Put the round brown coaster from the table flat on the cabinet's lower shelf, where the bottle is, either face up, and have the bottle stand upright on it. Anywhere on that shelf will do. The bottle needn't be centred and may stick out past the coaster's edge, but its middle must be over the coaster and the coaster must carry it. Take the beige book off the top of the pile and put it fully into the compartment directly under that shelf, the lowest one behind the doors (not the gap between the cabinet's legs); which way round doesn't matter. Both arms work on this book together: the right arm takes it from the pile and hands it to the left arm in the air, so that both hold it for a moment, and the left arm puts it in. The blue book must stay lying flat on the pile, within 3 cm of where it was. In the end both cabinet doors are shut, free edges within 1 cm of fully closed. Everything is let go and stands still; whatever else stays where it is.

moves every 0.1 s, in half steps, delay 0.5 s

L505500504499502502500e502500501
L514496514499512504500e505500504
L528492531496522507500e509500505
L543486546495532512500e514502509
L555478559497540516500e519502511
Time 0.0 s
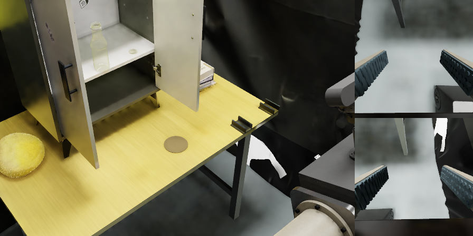C541 R639857574469585541578499562077e711788497 L480876421466586537574500567076e544788341 E500533

L563472568496546520500e523502514
L573464579495552525500e524502518
L579452586497556529500e529500519
L582440592500558531500e530500520
L584428593502556535500e532498521
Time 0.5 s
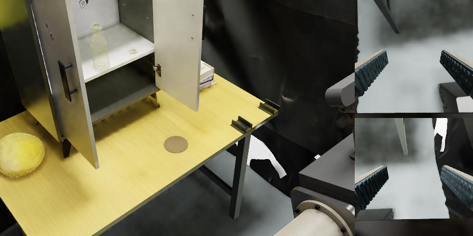C541 R639857574469585541578499562077e711788497 L489872431468584543588510546076e547788343 E500533

L583416595504556539500e533498523
L582406592505554544500e533496523
L578396588507548545500e533494523
L571390580510544545500e530494523
L563386571510540545500e530492520
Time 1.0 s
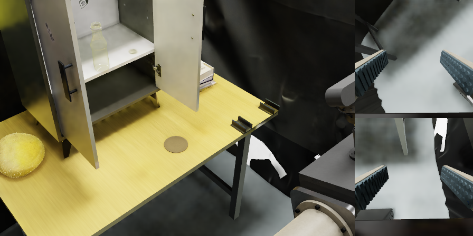C541 R639857574469585541578499562077e711788497 L511857455471576558592540495076e555788348 E500533

L555388562508534543500e529492521
L549390554511528540500e527492520
L541398542511522537500e523492516
L531412531509518533500e518494515
L524428525507512526500e515494513
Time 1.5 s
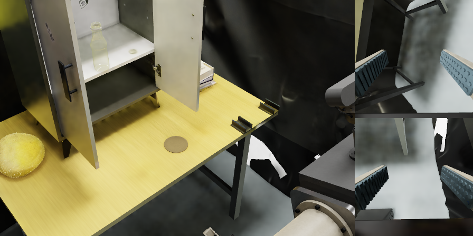C541 R639857574469585541578499562077e711788497 L531827479472558577554575463076e563787354 E500533

L517448517505508519500e511496512
L509470508502506510500e506498505
L503490503e503498503
hold
hold
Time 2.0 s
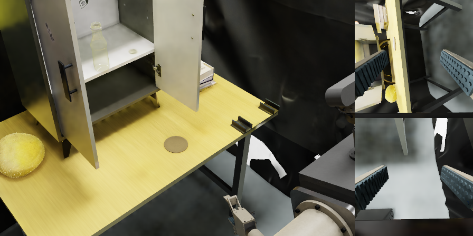C541 R639857574469585541578499562077e711788497 L541801490471541587517591462076e569785359 E500533

hold
hold
Re500500500
R497498500502504501500e498500499
R494494501500506503500e498500496
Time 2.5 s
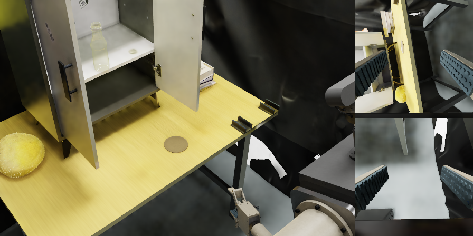C541 R639857574469585541578499562077e711788497 L542797491472539588512592463076e570784360 E500533

R492494501501508506500e497500495
R489490504502512507500e495500493
R487488503501514508500e495500493
R483484502502516510500e495500491
R482482500503518513500e493500489
R477478502503520515500e493500486
R475474502503522515500e492500488
R472472500503522518500e492500488
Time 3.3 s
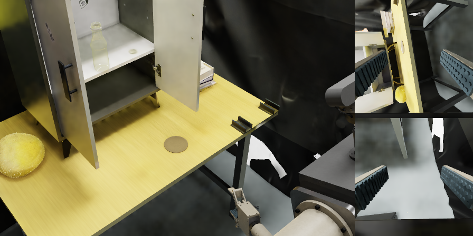C541 R636854575468583546584503554077e710788495 L542797491472539588512592463076e570784360 E500533

R470468498503520521500e493500484
R467464496504522524500e491500482
R464460496502522525500e490500484
R463458495501520527500e489500485
R460454492501522530500e490500484
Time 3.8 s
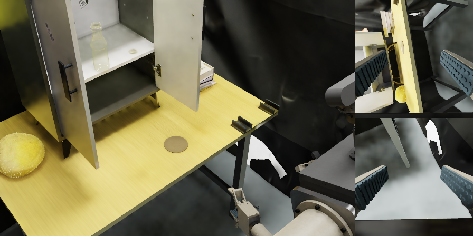C541 R630847576467576555592514536077e708788492 L542797491472539588512592463076e570784360 E500533

R459452490503520531500e488498483
R459450487502518533500e490498481
R459448484499518533500e488498483
R457444483499516536500e487498484
R456442481499516536500e490498484
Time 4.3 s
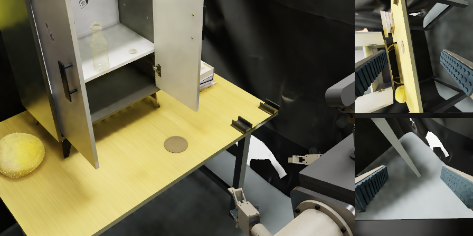C541 R621837575462567564592535518077e705788489 L542797491472539588512592463076e570784360 E500533

R458444478497514534500e487498484
R458442478498510537500e490498484
R462442476496510536500e490498484
R464444475496510533500e489498485
R464446475496508533500e490496487
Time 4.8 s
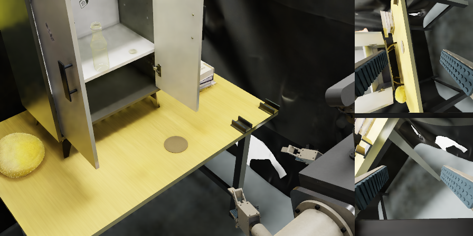C541 R608820571453550573575567502077e702788483 L542797491472539588512592463076e570784360 E500533

R468446473496504533500e492496485
R471448473496504530500e494496485
R474454475495504527500e492496488
R475458477497502526500e493498489
R479462478496500523500e495498491
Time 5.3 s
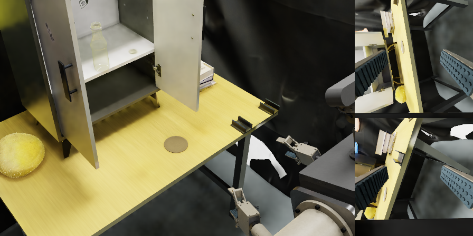C541 R597803565446535576547588493077e699787479 L542797491472539588512592463076e570784360 E500533

R483466480496500520500e494498492
R484472484496502517500e492498494
R487478487497500513500e494498495
R492486491498500509500e498498496
R497492495e498500499
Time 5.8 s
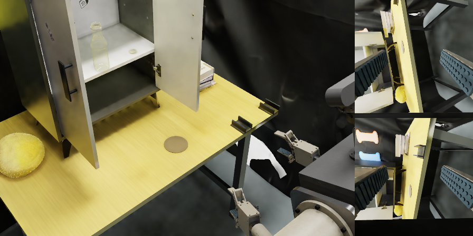C541 R590790558440522577522597489077e697786476 L542797491472539588512592463076e570784360 E500533

R498498496e500500500
R498500499
hold
hold
hold
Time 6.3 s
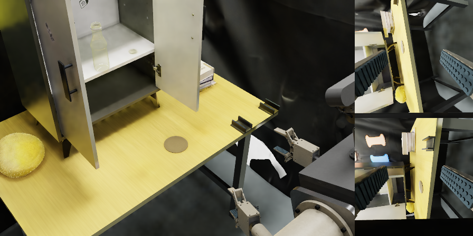C541 R587784555438517577511598487077e696786475 L542797491472539588512592463076e570784360 E500533

B505499500
B510497500
B514496501
B518494501
B519494501
B519494502
B519494502
B519494502
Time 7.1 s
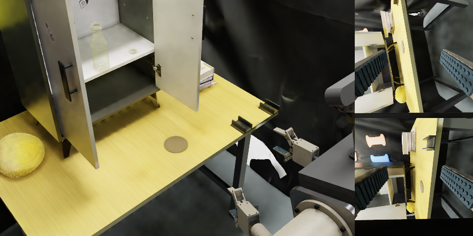C541 R587784556438517577511598487077e695786476 L541797492472539588512592463076e570784361 E500533

B518493502
B518493501
B518493501
B519494502
B519494502
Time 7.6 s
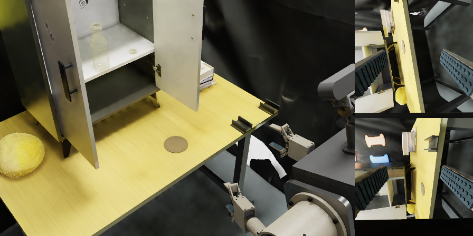C541 R584784561438517577511598487077e693786481 L539797497472539588512592463076e567784366 E500533

B519494502
B519494502
B519494502
B519494502
B518494502
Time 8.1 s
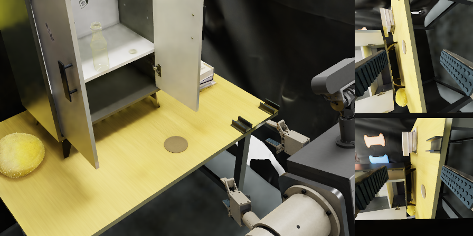C541 R581784567438517576511598487077e690786487 L536797503471539588512592463076e565784371 E500533

B518493502
B518493502
B519493502
B519494501
B519494501
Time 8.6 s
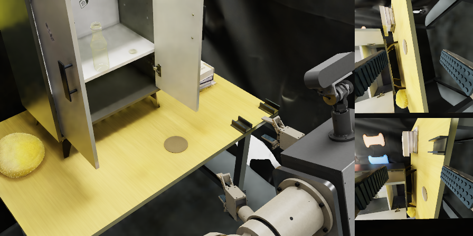C541 R577784573437517576511598487077e687786494 L533797508471539587512592463076e562784377 E500533

B519494502
B519494502
B519493502
B518493502
B518493502
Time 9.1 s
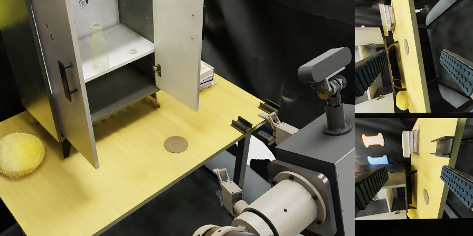C541 R575784578437517576511598487077e684786499 L530797513471539587513592463076e560784382 E500533

B518494502
B519494501
B519494501
B519494502
B519494502
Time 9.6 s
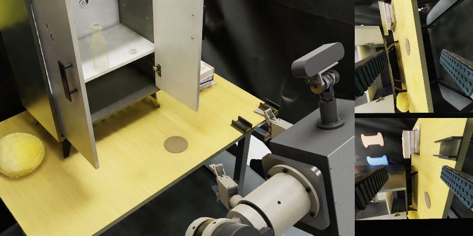C541 R572784583437517576511598487077e681786505 L527797519470539587513592463076e558784388 E500533

B519494502
B518493502
B518493502
B518493502
B519494502
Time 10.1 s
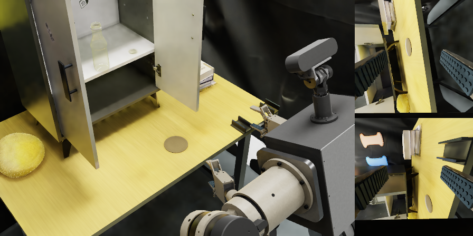C541 R568784589437517575511598487077e679786511 L524797524470539587513592463076e555784393 E500533

B519494502
B519494502
B519494501
B519494501
B519493502
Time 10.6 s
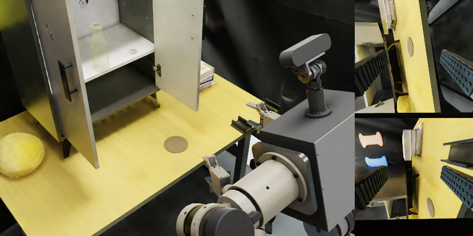C541 R565784594436517575511598487077e676786517 L522797529470539587513592463076e553784399 E500533

B518493502
B518493502
B518494502
B519494502
B519494502
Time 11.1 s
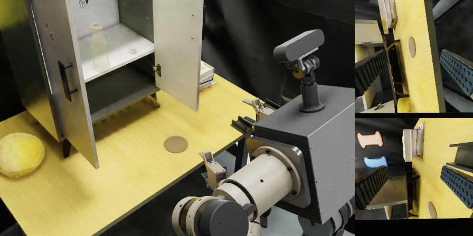C541 R562784600436517575511598487077e673786523 L518797535470539587513592463076e550784405 E500533

B519494502
B519493502
B519493501
B519493501
B519494502
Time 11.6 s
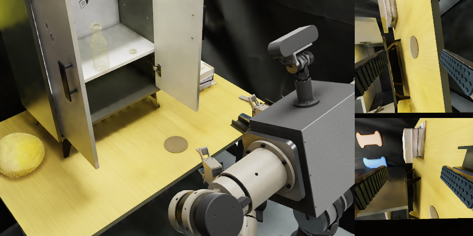C541 R559784605436517575511598487077e670786529 L515797540469539587513592463076e548784410 E500533

B518494502
B518494502
B518494502
B518494502
B519494502
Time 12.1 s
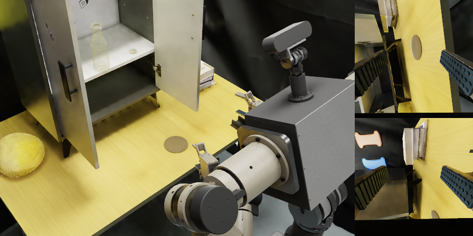C541 R556784610436517574511598487077e667786534 L513797545469539587513592464076e546784415 E500533

B519493502
B519493502
B519493501
B519494501
B519494502
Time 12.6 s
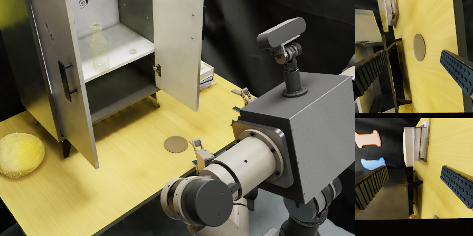C541 R552784616435517574511598487077e664786540 L510797550469539587514592464076e543784420 E500533

B518494502
B518494502
B518493502
B518493502
B519493502
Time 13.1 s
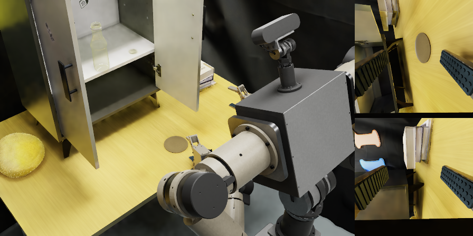C541 R549784622435517574512598487077e661786547 L506797556468539586514592464076e540784426 E500533

B519494502
B519494502
B519494502
B519494501
B519494501
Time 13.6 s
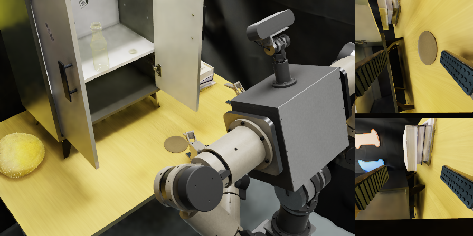C541 R546784627435517574512598487077e658786552 L504797561468539586514592464076e538784431 E500533

B518493502
B518493502
B513495501
B509496501
B505498501
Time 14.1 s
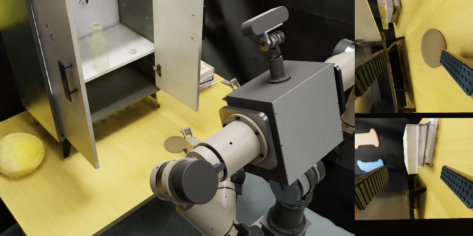C541 R542784633434517574512598487077e655786558 L500797567468539586514592464076e535784437 E500533

hold
hold
hold
hold
L493508507500500500494
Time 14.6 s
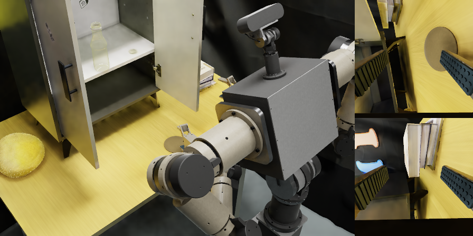C541 R540784636434517573512598487077e653786562 L498797570467539586514592464076e533784441 E500533

L488516513500500500494
L486516515500498500488
L488514513500498500488
L489514512496500499488e469512515
L490514510491500497488e465514523
L491508513493500499488
L492508512494500497488
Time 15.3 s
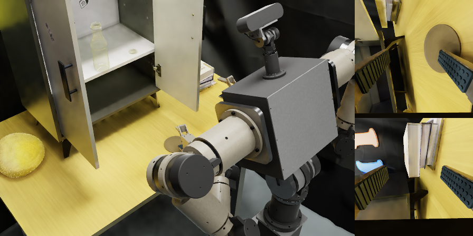C541 R540784637434517573512598487077e653786562 L496800573467539586514592464069e531785443 E500533

L493508510494500497488
L493508507496500499488
L493508507496500499488e475506515
L495506506496500499488e474508514
L497504506497500500489
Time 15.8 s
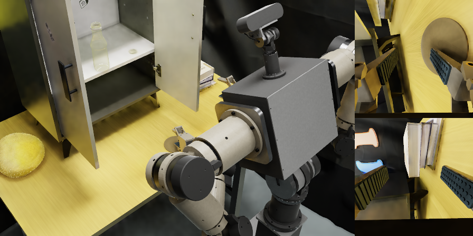C541 R540784637434517573512598487077e652786563 L494803576467544584516590459049e527787448 E500533

L497508506497500500493
L496506504
L499506501
L499506501e480506504
L497506500499500499500e479506505
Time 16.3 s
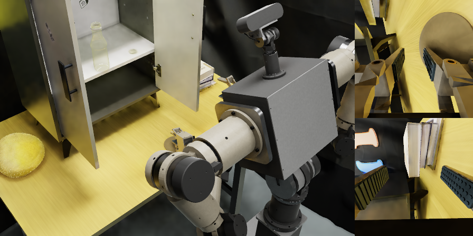C541 R540784637434517573512598487077e652786563 L492805578468548581517587455026e523788452 E500533

L499506501
L500506500
L500506500
L500506500
L500504500
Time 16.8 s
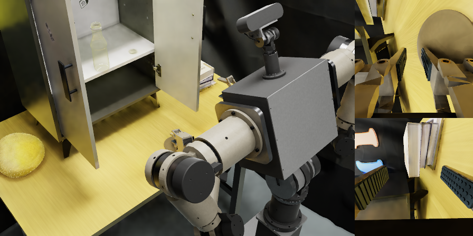C541 R540784637434517573512598487077e652786563 L491807578468549581518587454024e521788453 E500533

L500504500
L500504500
L500506500
L500506500e489504500
L500506497e489504500
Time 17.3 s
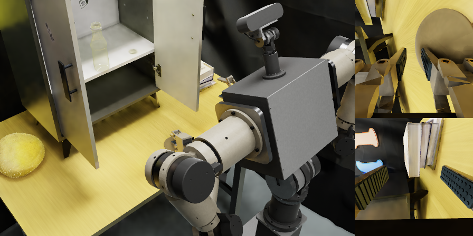C541 R540784637434517573512598487077e652786563 L491808578468549581518587454024e519788453 E500533

L500508497
L501508499
L501508499
L500508497
L500506497
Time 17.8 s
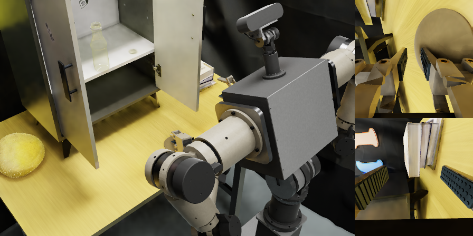C541 R540784637434517573512598487077e652786563 L491809579468549581518587454021e519789453 E500533

L500506497
L500506497
L500506497
L500506497
L501506499
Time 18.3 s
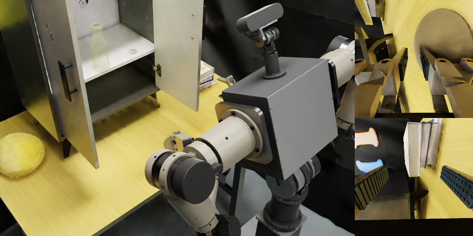C541 R539784637434517573512599487077e652786563 L491809579468548581517587455019e519789452 E500533

L501506499
L500506497
L500506497
L500506497
L500508497
L501508499
L504506493
L504504487
L508504480497498500500
L510506474497496500500
L512506473499496499500
L509506481
L509506481499498499500
L512506476499496499500
L512506473
L509506481500498500500
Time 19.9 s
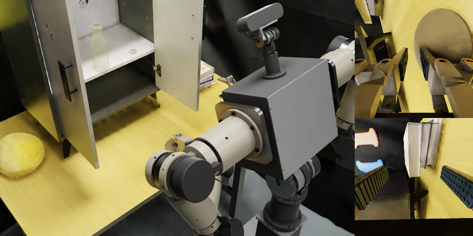C541 R540784637434517573512599487077e652786563 L493809574466549580518587454019e521789449 E500533

L509506481500496500500e530490482
L510506474e535488477
L510506471499496499500
L509506481
L509506481499498499500
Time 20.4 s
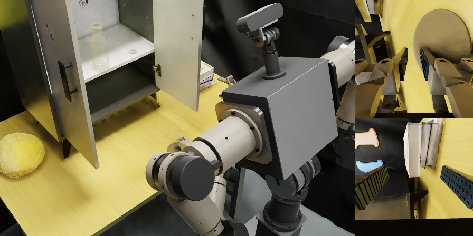C541 R540784637434517573512599487077e652786563 L495809569464549580520587455020e525788443 E500533

L510506474499496499500
L512506473
L509506481e526486483
L509506481499496499500e531484485
L510506474499494499500
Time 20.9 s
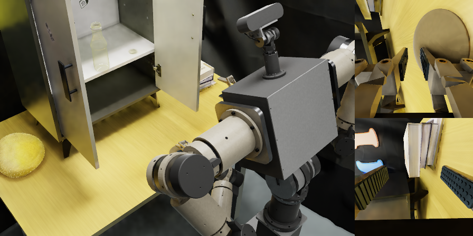C541 R540784637434517573512599487077e653786563 L498809563462549579521587456020e531785438 E500533

L511506473 B500499505
L500500500500500500500 B500500500
L500500500500500500500 B500500500
L493504513
L495502509
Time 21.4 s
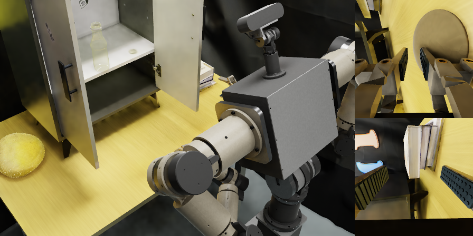C541 R541784637435517574511599487077e653786562 L500808559461549578522587456020e534783435 E500533

Le499500501
hold
hold
hold
hold
